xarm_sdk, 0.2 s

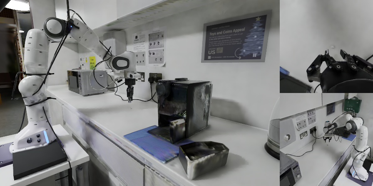R 546 -147 64, -1 0 -100, 73 68 0, 52. Camera -94 -1029 327, 63 76 -19, 77 -64 0
arm.set_servo_cartesian([546.0, -147.0, 64.1, -180.0, -0.4, 132.9])
arm.set_gripper_position(507)

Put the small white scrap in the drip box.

arm.set_servo_cartesian([539.6, -145.4, 30.3, -180.0, 0.0, 125.7])
arm.set_gripper_position(506)
